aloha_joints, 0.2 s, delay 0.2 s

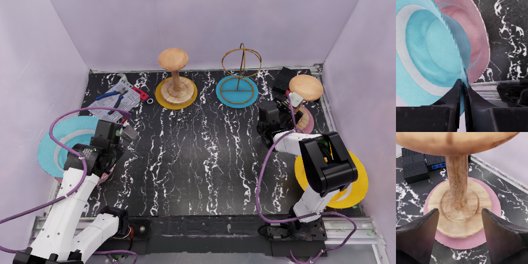R joints 17 99 45 30 62 23, 418 -326 115, 67 -71 -20, -73 -68 0, 64. L joints -13 52 58 -70 -24 27, 179 347 198, 48 30 -83, -44 -73 -52, 1. Camera -156 16 958, 50 2 -86, 0 -100 -2
[-0.225, 0.915, 1.017, -1.228, -0.415, 0.477, 0.01, 0.293, 1.736, 0.781, 0.519, 1.074, 0.393, 0.74]

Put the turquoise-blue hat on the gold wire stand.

[-0.235, 0.924, 1.055, -1.255, -0.432, 0.467, 0.00, 0.293, 1.736, 0.781, 0.519, 1.072, 0.393, 0.74]
